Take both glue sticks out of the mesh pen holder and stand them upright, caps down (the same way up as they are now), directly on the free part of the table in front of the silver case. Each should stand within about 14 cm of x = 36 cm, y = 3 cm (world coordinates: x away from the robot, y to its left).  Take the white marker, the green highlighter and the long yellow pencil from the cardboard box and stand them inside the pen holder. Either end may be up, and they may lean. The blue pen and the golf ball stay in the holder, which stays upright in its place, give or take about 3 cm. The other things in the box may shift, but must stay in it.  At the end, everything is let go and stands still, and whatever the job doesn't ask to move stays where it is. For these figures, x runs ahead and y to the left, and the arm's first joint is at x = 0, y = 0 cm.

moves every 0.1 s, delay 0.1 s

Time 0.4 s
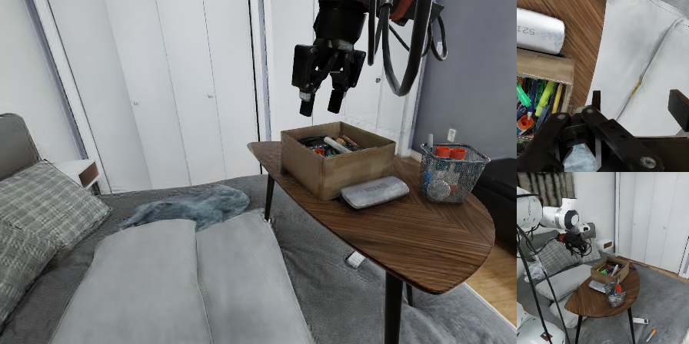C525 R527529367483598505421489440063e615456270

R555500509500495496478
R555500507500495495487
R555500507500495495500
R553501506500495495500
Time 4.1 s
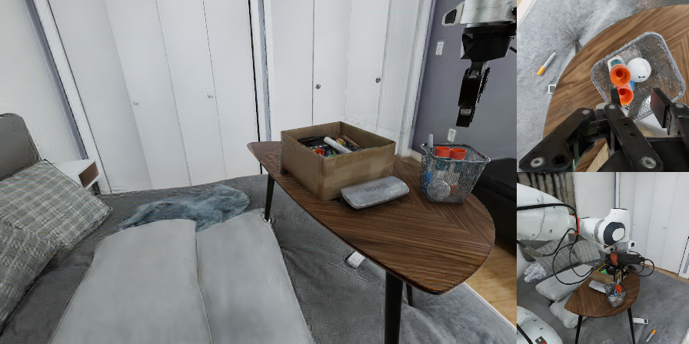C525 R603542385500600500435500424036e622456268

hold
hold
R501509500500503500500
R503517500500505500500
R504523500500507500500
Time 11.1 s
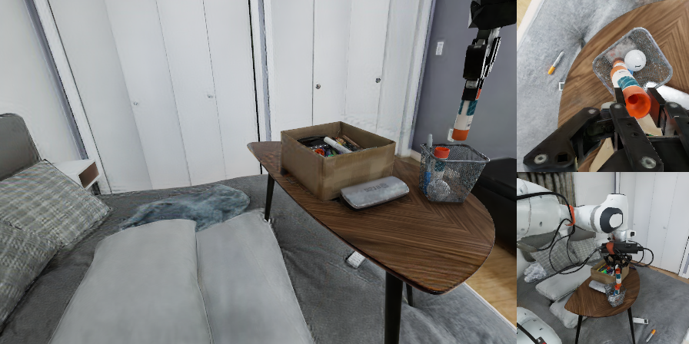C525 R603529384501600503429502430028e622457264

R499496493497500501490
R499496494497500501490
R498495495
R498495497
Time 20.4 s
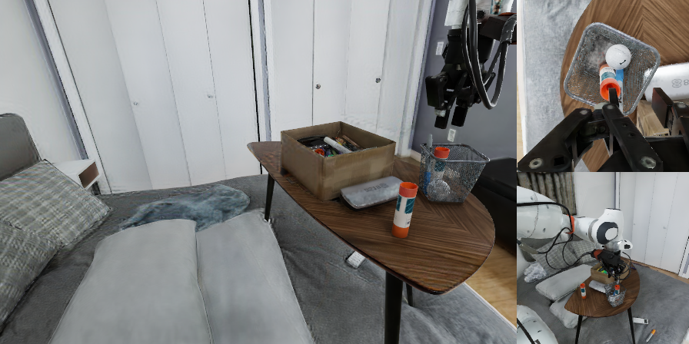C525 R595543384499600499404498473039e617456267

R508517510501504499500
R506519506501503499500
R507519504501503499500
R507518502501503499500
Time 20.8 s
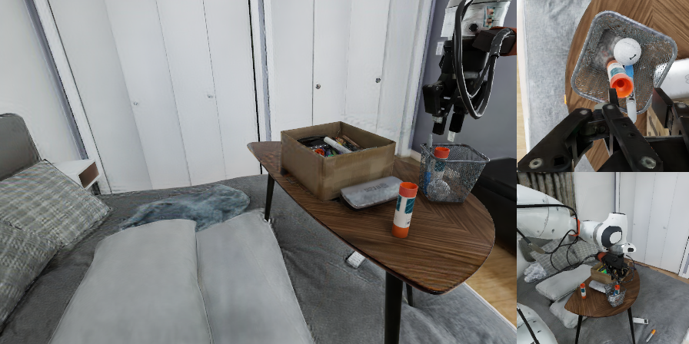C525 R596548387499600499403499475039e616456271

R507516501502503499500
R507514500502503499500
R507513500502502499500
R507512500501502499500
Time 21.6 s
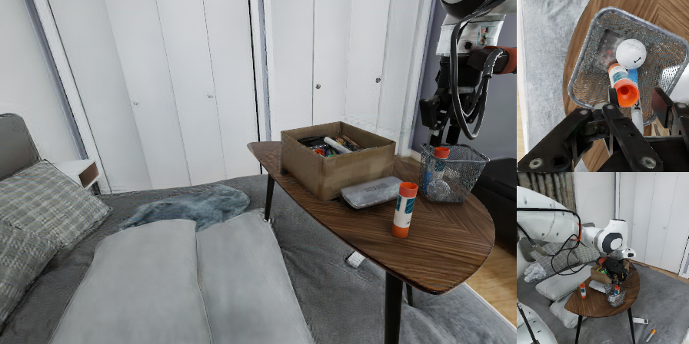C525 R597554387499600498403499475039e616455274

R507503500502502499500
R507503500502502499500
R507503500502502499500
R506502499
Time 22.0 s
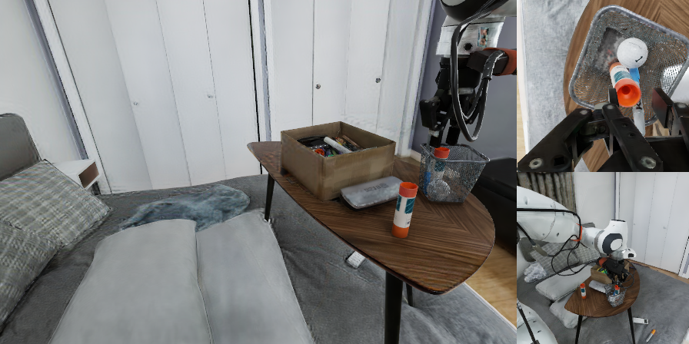C525 R597555388499600499403499475039e616455274

R504501498
R502499498
R500498498
R500498498
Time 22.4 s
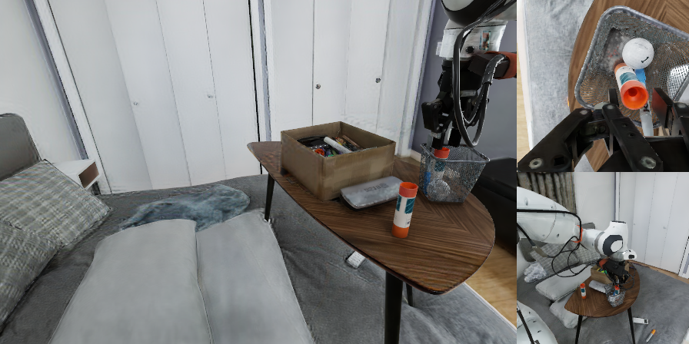C525 R598556388500600500403500477039e616455273

R500498499
hold
hold
hold
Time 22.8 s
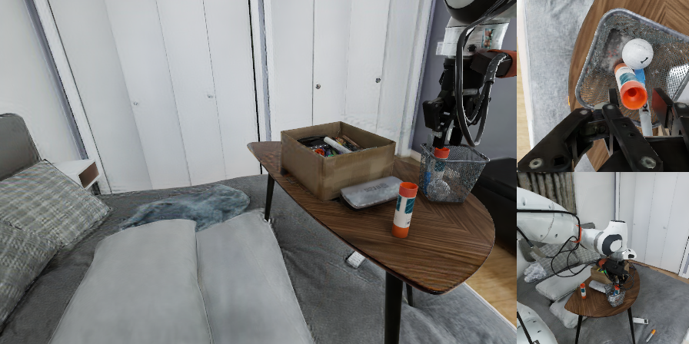C525 R599555387500600500403500477039e616455272

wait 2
R498504501
R497506501
R497509501
R497511501
R497509502
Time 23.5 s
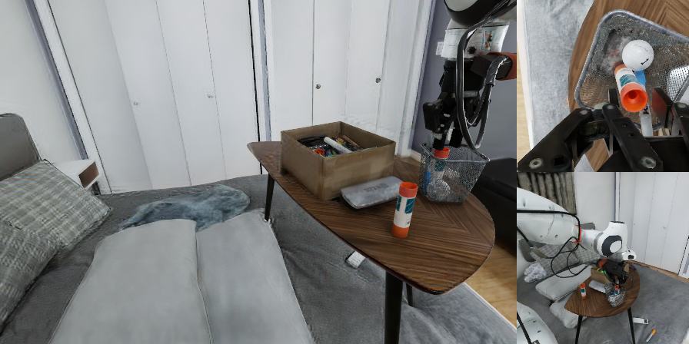C525 R599556387500600501403500477039e616455272

R497510502
R497510502
R497511502
R498512502
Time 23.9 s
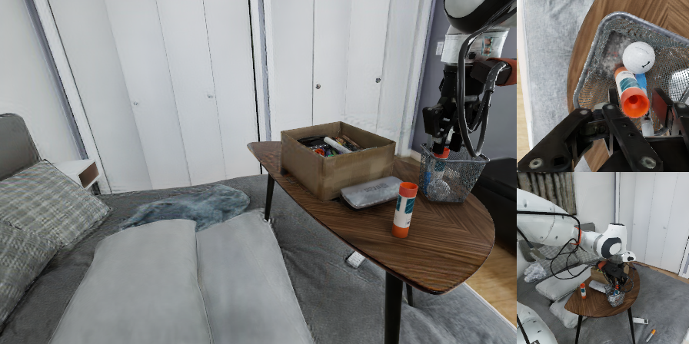C525 R599558387500600501403500477039e616455273

R498512503
R498509503
R498506504
R498504504
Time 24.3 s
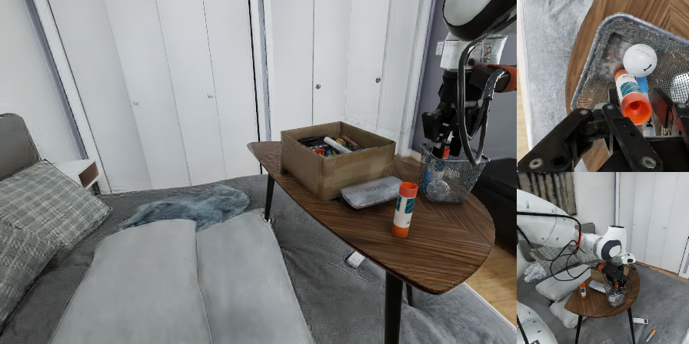C525 R599560386500600501403500477039e616455273

R498503504
R498503504
R498503504
R498503503
R498502503
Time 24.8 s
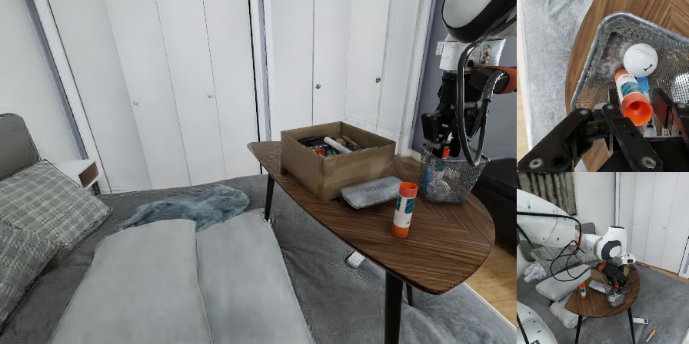C525 R598561387500600501403500477039e616455274

R498500503
R498498502
R498498502
R499498501
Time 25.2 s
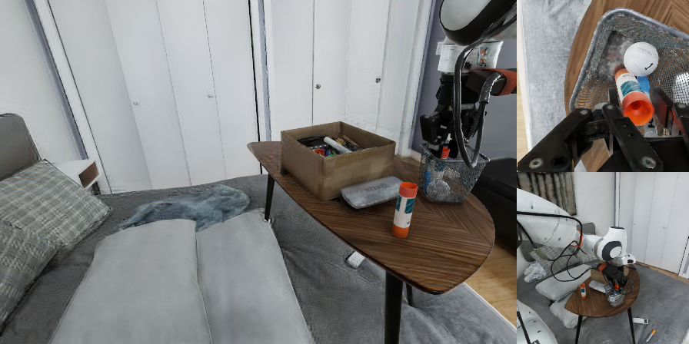C525 R598562387500600500403500477039e616455275

hold
hold
hold
hold
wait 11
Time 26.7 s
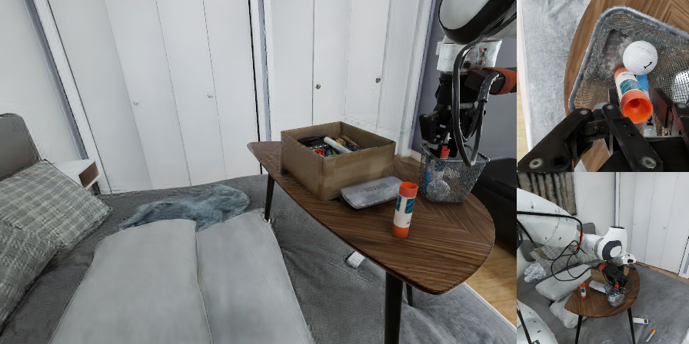C525 R598561387500600500403500477039e616455275

hold
R500499500500500500461
R500499500500500500461
R500500500500500500463
R500500500500500500472
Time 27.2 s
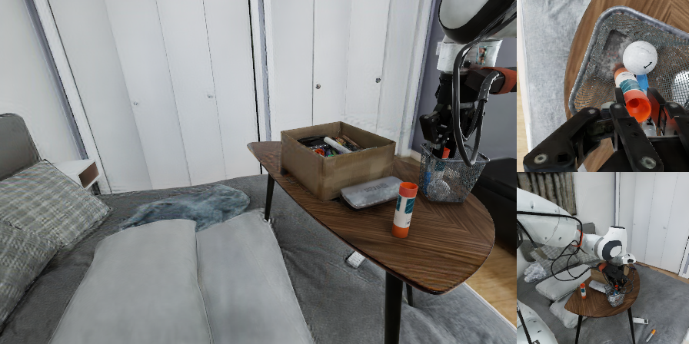C525 R598561387500600500403500477028e616455275

R500500500500500500472
R500500500500500500472
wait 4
R500494498
R500488496
R499468496
R499450496
R499436496
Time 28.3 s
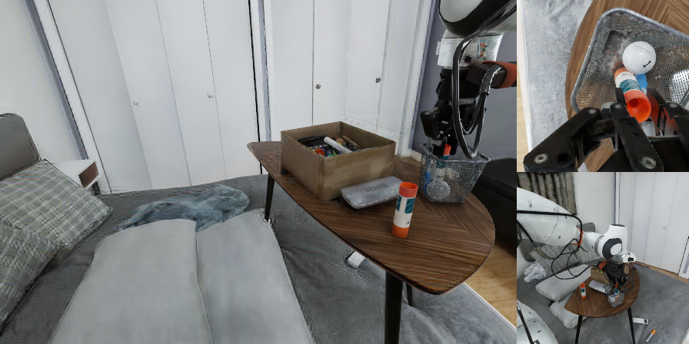C525 R598558387500600499403500477027e616455274

R498430495
R498429495
R497431495
R497453497
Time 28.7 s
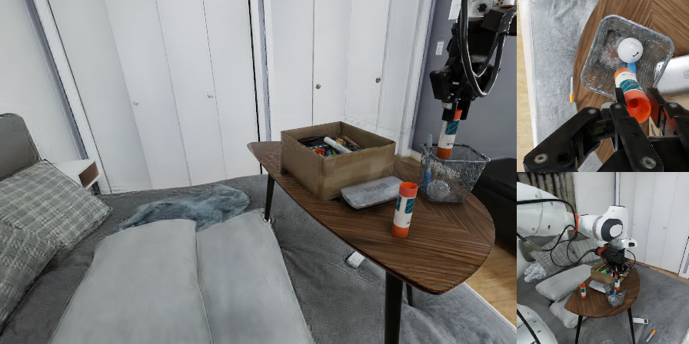C525 R599537386500600499403500477027e617456269

R497474499
R497492499
R497500499
R497502499
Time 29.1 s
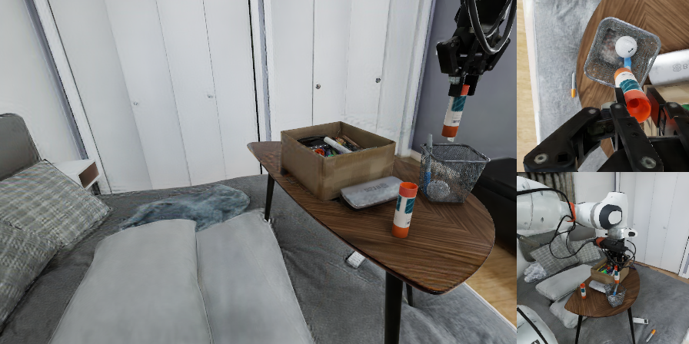C525 R599528386500600500403500477027e617456267

R497502500
R497502500
R498501500
hold
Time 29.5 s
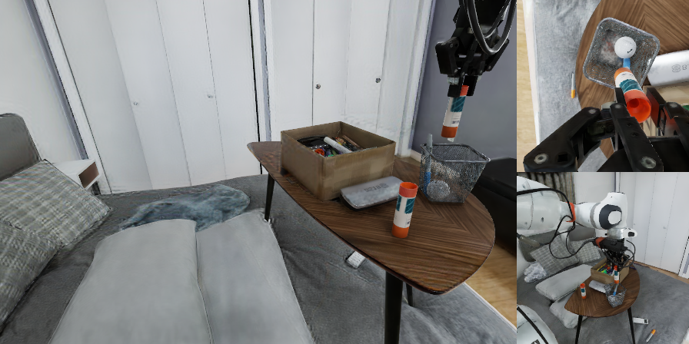C525 R598528386500600500403500477027e617456267

hold
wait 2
R490500489500497500490
R481500477500493500490
R474500467500490500490
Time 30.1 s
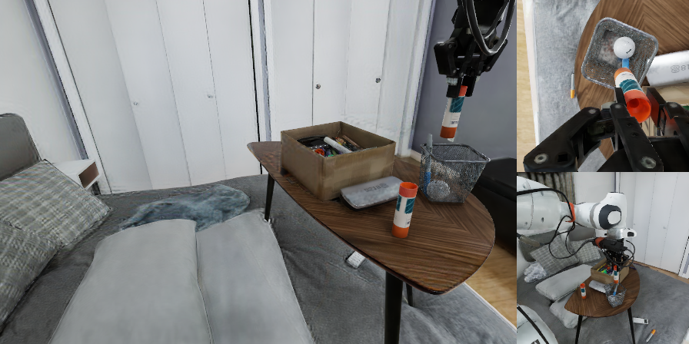C525 R597528385500600500403500476027e617456266

R471500459500488501490
R471501455501486501490
R473502454501486502490
R476512457501485502490
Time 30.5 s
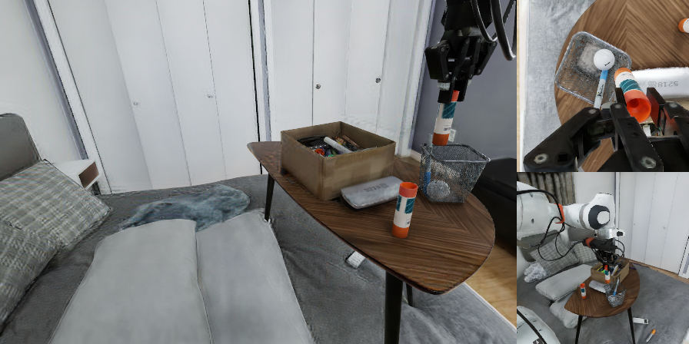C525 R587529376502600499406501465027e619457261

R478522460501485502490
R481528465501485502490
R484536474501485503490
R487542481502486503490
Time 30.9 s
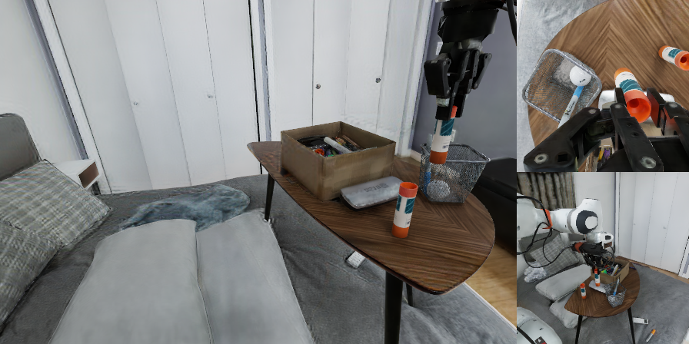C525 R581534365503600498412501453027e621459254

R490545486502486503490
R493545490502490503490
R495541494503494503490
R496535497503496503490
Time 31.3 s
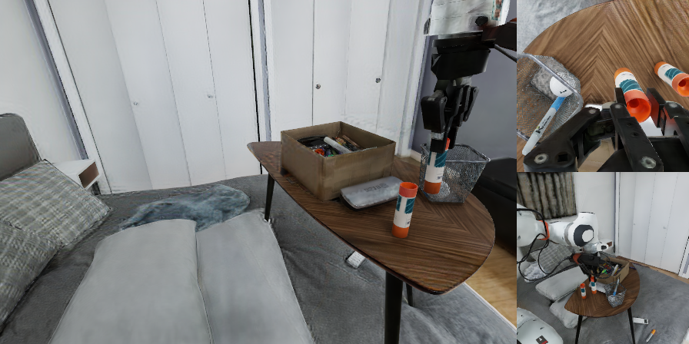C525 R578547361503600497417501444027e623459253

R496530498503497503490
R496524499502497503490
R496516500502498503490
R496513501502498503490
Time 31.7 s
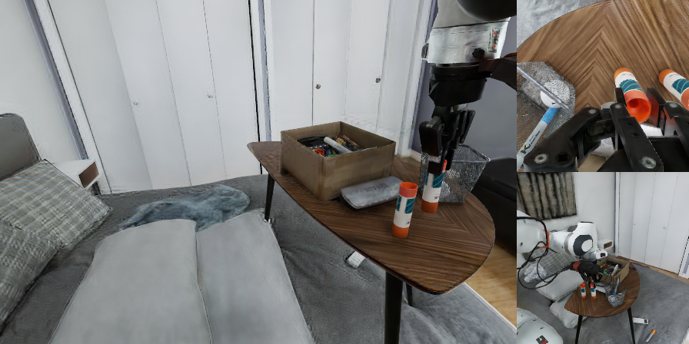C525 R578556359503600498418501443027e623459253

R495512502502498503490
R495513502501498503490
R495513502501498503490
R495514503501498503490
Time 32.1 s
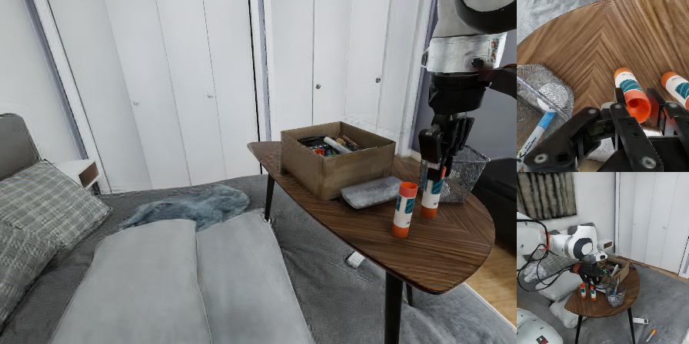C525 R578559359503600499418501443027e623459253

R495513503501498503490
R495512503501498503490
R496508503501498503490
R496506502502498503490
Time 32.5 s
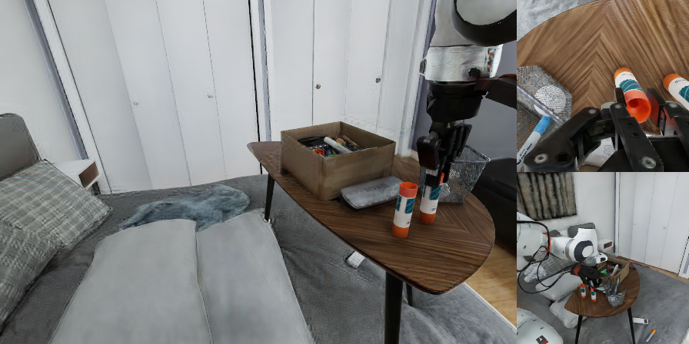C525 R578562359502600498418501443027e622459255

R496504502502498503490
R496503502502498503490
R496503502501498503490
R496503502501498503490
